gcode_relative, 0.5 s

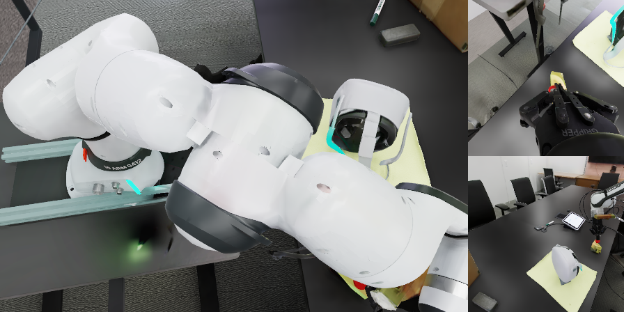R 482 -305 106, -36 42 -83, 76 65 0, 0. Camera 178 -414 955, 6 45 -89, 99 -13 1

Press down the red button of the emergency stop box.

G91 G1 X0.4 Y-1.0 Z-0.2 A0.0 B0.1 C0.0 S0.0
